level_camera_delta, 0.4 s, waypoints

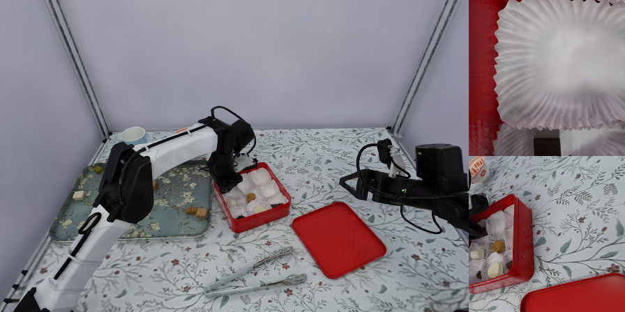R 287 507 468, -51 52 69, 84 48 26, 92. L -43 631 582, 0 98 20, 51 17 -84, 25. Camera 667, -2 66 75, 100 3 0

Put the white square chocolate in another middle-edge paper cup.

R500500500 L495419504513497488499
